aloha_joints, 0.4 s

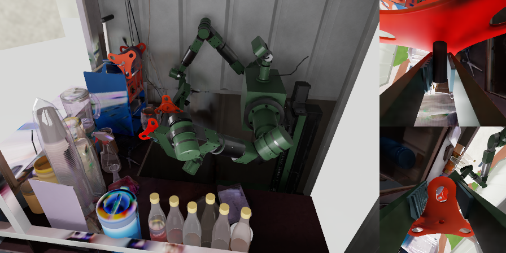R joints -133 -101 -101 109 -95 -92 -91, 408 -65 184, -8 96 -28, -49 21 85, 41. L joints -43 56 85 -144 43 68 -77, 488 214 202, 83 -53 -20, -31 -14 -94, 17. Camera 185 1125 905, 11 -82 -56, -99 -14 0
[-0.748, 0.978, 1.475, -2.510, 0.749, 1.187, -1.341, 0.20, -2.325, -1.770, -1.754, 1.903, -1.650, -1.598, -1.584, 0.48]

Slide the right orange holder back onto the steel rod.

[-0.748, 0.978, 1.475, -2.510, 0.749, 1.187, -1.341, 0.00, -2.375, -1.746, -1.751, 1.903, -1.532, -1.668, -1.730, 0.00]
